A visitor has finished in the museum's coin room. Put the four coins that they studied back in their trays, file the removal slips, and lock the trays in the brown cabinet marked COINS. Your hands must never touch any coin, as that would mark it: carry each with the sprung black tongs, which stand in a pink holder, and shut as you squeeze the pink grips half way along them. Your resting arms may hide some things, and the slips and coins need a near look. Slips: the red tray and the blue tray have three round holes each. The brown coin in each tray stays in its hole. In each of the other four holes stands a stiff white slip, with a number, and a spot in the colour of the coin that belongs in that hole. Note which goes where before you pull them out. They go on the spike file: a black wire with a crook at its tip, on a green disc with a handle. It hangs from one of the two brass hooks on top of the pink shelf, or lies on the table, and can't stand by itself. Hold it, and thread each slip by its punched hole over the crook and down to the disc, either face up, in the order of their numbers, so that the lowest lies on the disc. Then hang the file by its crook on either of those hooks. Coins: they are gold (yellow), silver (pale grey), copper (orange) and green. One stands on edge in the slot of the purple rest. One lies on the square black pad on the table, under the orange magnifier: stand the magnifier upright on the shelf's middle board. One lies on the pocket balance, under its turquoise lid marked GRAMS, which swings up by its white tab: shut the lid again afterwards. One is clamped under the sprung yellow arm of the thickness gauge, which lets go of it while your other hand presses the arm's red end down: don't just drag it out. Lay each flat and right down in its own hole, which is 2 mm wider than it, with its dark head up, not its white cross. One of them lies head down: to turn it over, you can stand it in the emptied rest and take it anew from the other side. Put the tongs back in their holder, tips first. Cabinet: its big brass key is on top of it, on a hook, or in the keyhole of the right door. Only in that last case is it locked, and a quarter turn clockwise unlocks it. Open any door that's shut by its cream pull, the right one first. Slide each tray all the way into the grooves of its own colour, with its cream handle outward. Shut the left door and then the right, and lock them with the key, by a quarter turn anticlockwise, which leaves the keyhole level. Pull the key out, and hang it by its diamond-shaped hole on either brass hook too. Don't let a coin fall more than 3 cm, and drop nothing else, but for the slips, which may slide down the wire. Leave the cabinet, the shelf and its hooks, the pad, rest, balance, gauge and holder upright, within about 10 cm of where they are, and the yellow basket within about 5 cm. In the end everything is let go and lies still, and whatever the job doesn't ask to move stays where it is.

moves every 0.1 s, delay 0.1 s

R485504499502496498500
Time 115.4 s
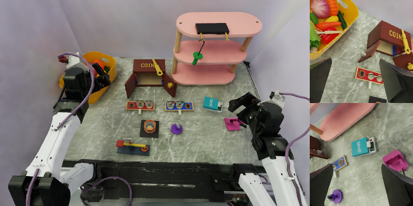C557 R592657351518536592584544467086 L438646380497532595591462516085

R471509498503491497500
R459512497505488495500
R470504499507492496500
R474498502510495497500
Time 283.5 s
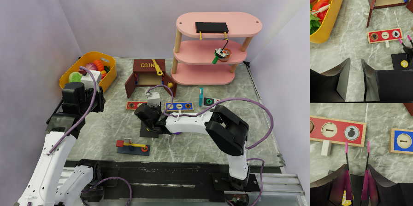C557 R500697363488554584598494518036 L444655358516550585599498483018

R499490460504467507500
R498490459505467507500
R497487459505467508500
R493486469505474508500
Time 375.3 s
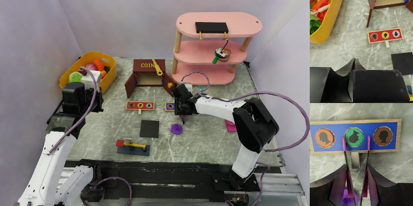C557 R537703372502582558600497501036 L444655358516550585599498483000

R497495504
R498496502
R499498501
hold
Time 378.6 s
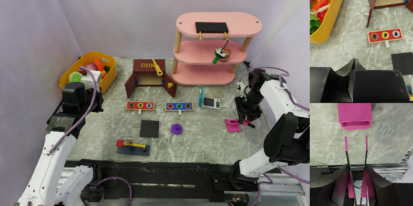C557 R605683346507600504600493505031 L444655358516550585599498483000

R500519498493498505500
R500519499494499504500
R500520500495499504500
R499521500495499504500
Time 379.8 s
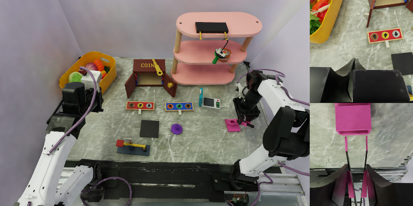C557 R606688347506600499600494506031 L444655358516550585599498483000

R498504497498500503500
R498501499
R498499499
R499499499
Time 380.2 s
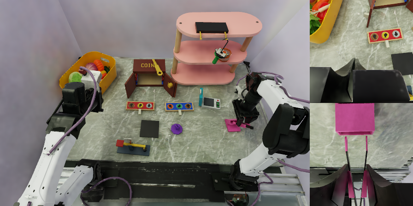C557 R605690346503600497600497506031 L444655358516550585599498483000

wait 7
R500501501
R500503503
R500505505
R500507507
R500507507
R499509507
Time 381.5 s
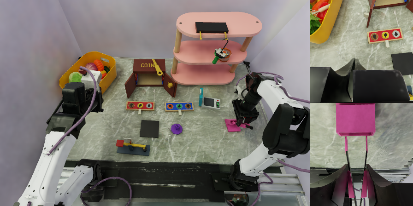C557 R605690347503600498600497506031 L444655358516550585599498483000

R499511507
R499511506
R499509505
R499507504
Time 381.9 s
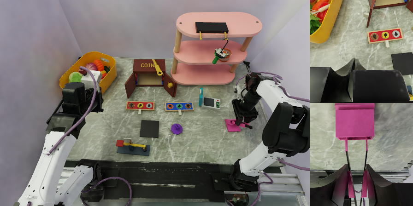C557 R605691348503600499600497506031 L444655358516550585599498483000

R499506503
R499506503
R499506503
R499505502
R499503502
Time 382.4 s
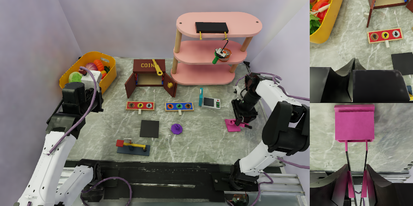C557 R605693349503600498600497506031 L444655358516550585599498483000

hold
hold
hold
R499504503
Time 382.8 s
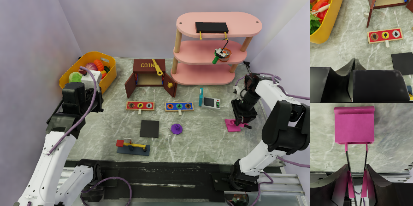C557 R605693349503600498600497506031 L444655358516550585599498483000

R499507505
R499510507
R499507506
R499506505
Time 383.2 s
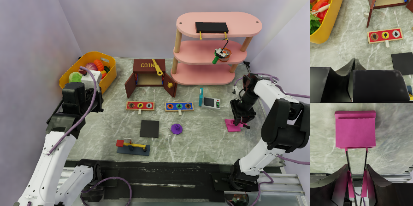C557 R605696350503600497600498506031 L444655358516550585599498483000

R499505505
R499507506
R499508506
R500507505
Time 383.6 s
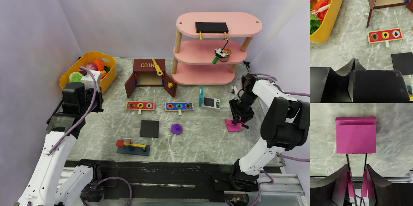C557 R605698352503600497600498506031 L444655358516550585599498483000

R500504504
R500501502
hold
hold
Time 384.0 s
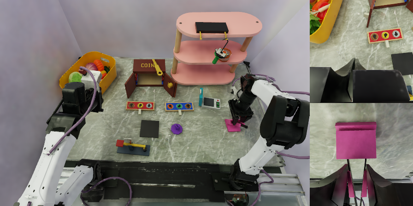C557 R605699352503600497600497506031 L444655358516550585599498483000

hold
R500500500501500500505
R500500500501500500505
hold
hold
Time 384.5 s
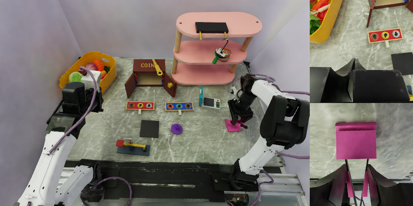C557 R605699352503600497600497506037 L444655358516550585599498483000

hold
hold
R500499501501500500522
R500499501501500499522
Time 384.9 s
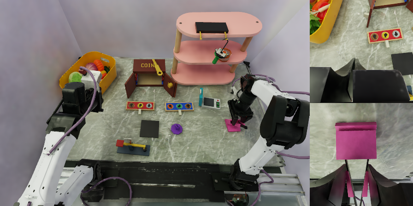C557 R605699352503600497600497506042 L444655358516550585599498483000

R500498501501500499516
R500498500
R500498499
R500498499
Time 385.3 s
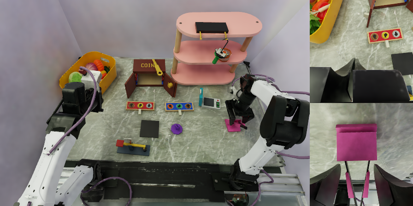C557 R604699353503600498600497506058 L444655358516550585599498483000

R501498499
R500484504
R499472508
R489457518505501500492
R479446525509502500492
R468453523513503500483
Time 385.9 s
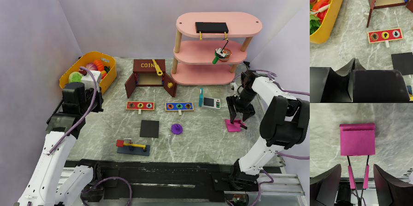C557 R603693357503600502600496505054 L444655358516550585599498483000

R463462520514504501488
R466474516514506501492
R466481520515507501489
R465485526518508501489
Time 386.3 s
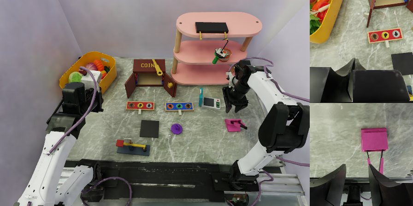C557 R591682362504599515600496504037 L444655358516550585599498483000

R468488528519507500492
R467490530521507500489
R467493531521508500489
R471495530519508500492
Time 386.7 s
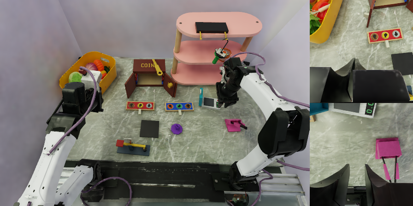C557 R580679368505595531600495500020 L444655358516550585599498483000

R468496532521508500490
R467496534522509500491
R471495532521508500493
R468494535523508501500
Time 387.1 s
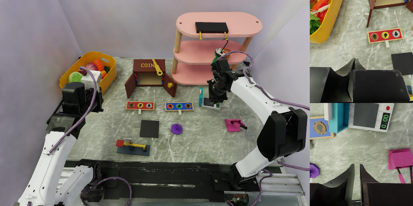C557 R569679373506589545600495496010 L444655358516550585599498483000

R468496536524509501500
R471498534522509500500
R470504535522508500492
R471511538523509500492
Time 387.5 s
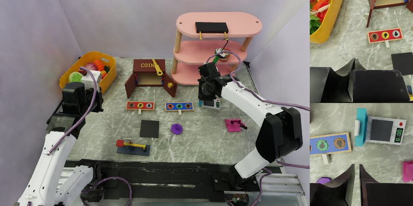C557 R559679379508580560600496492004 L444655358516550585599498483000

R474519537520509500500
R490528538516508500500
R506529539513507500500
R515524536511506500500
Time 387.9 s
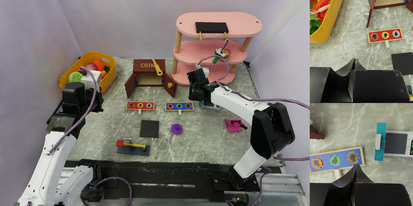C557 R552687385511572569599497488000 L444655358516550585599498483000

R523513529508505500500
R527502521507503499500
R528498514506501499500
R528496509505500499500
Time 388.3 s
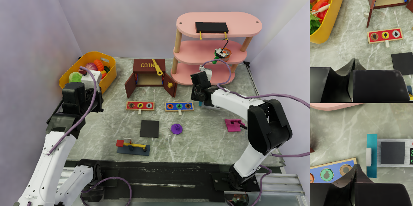C557 R560692389515569570598497482000 L444655358516550585599498483000

R525492508505498500500
R523490509505498500500
R526495509505498500500
R530502507504498499500
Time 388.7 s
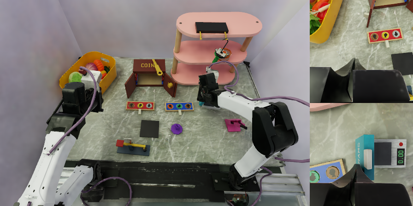C557 R567691388515569571598498482000 L444655358516550585599498483000

R531507506504498499500
R529507506504498499500
R519502509505497500500
R513501511506497500500
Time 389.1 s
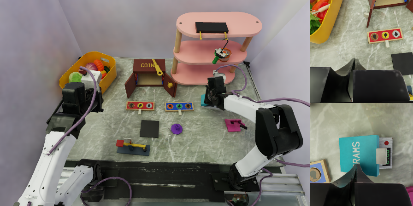C557 R576696386516570569598497481000 L444655358516550585599498483000

R510500512506497500500
R510501511506498500500
R510501510506498500500
R509502511505498500500
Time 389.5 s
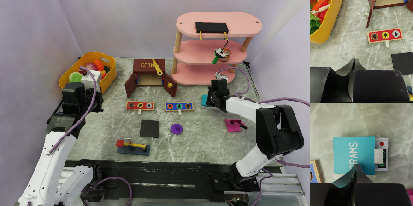C557 R579699386515570570598498482000 L444655358516550585599498483000

R506500511505498500500
R505500512505499500500
R505502510504499499500
R506506509503499499500
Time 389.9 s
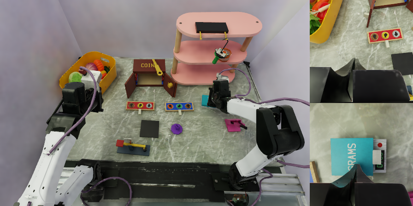C557 R579699386514568572598498483000 L444655358516550585599498483000

R506506509503499499500
R506505509503499499500
R505505509
R504504508
